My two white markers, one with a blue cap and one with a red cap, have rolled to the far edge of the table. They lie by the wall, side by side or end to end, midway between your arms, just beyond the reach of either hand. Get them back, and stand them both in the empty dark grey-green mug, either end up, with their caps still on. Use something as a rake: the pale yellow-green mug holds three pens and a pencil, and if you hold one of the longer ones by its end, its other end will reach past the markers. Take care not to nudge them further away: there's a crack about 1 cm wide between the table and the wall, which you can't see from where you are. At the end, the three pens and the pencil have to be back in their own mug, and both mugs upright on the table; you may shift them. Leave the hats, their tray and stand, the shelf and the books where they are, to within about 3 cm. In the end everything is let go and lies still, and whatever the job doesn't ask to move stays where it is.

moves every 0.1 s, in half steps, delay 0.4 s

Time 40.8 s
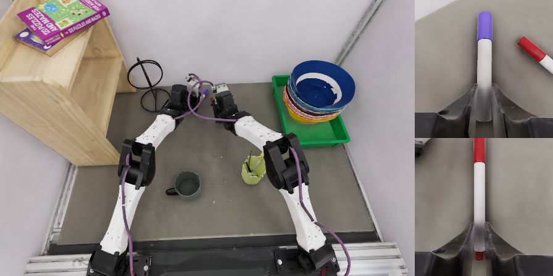C561 R507706398477562575596503527010 L485706415545545577586499450014

R508450470 L484430468
R511432465 L481404445487498495490
R511412465 L484380433480494486490
R505408475 L489362408463486472490
R499404486505500503490 L492350387449480461490
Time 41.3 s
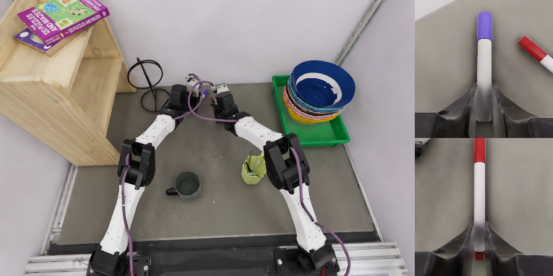C561 R507706398477562575596503527010 L485706414545546577586499450014

R495412497509500505490 L495352365437474454490
R493424500509500505490 L495366349427470451490
R491430504510500506490 L493392334420466451490
R489430507510500506490 L489408325414462452490
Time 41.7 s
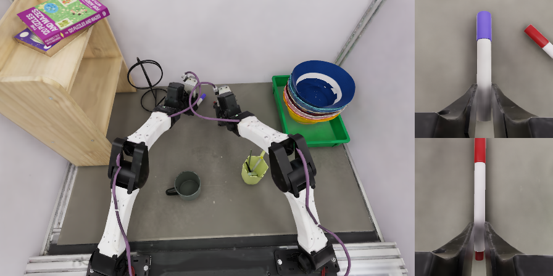C561 R510704392479566572596502527010 L482699404544556570588488455014

R488428509512500507490 L484418320412458456490
R488428509512500507490 L483416319412454460490
R487430511514500508490 L481416318413452463490
R487440511512500507490 L479416317413448466490
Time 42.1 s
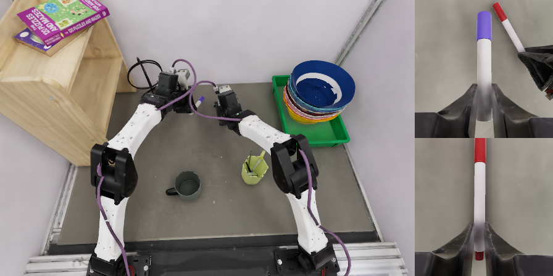C561 R511702391479568571596501527010 L483681385547567557588459476014

R490464510509500505490 L477422313414446469490
R492488507 L477428313412442472490
R496504507 L477434313412440477490
R499508506 L478438316411438478490
